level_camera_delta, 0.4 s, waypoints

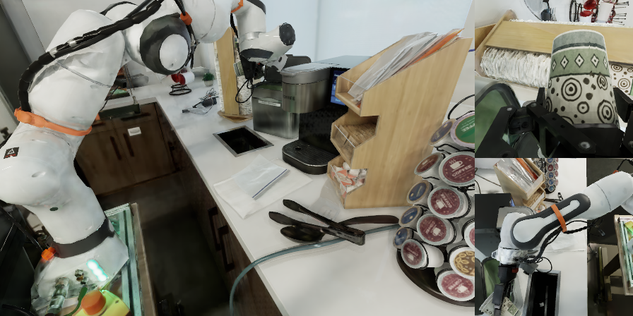R 38 162 1122, -34 37 87, -18 -93 33, 79. Camera 762, -5 49 87, 100 10 0

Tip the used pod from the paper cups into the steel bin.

R512511503497499503499
